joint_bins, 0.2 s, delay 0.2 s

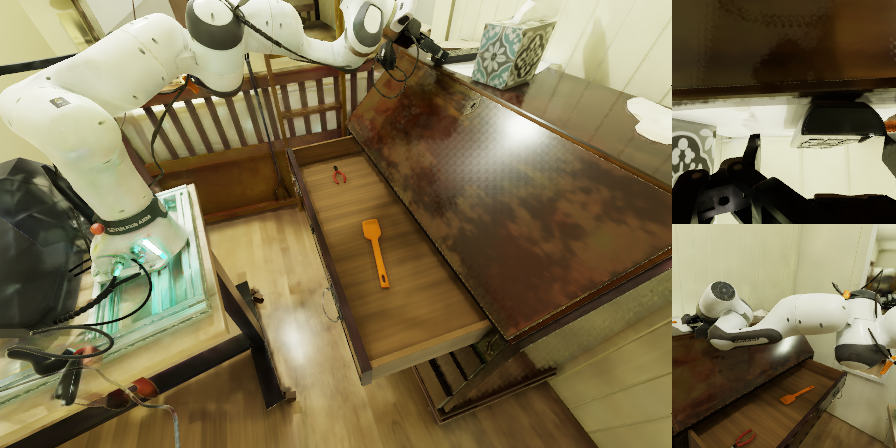R joints 32 75 -56 -44 15 156 45, 964 112 406, 80 -32 -50, 36 93 -2, 88. Camera 253 -628 667, 25 65 -72, 90 -44 -8

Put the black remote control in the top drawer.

128 128 128 128 129 128 128 255
